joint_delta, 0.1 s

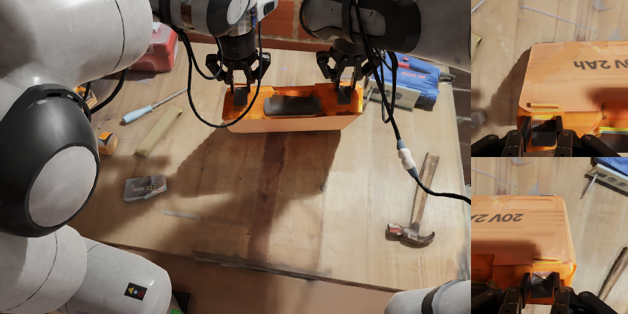R joints 4 -3 15 -121 0 116 12, 493 -110 266, -3 -3 -100, 12 -99 3, 31. L joints -10 -8 -9 -127 -2 118 -24, 471 119 263, -2 0 -100, 11 -99 0, 33. Camera -107 -6 915, 51 14 -85, 15 -99 -8

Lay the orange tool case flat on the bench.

R505427503381539553489469 L488443492410482526493467
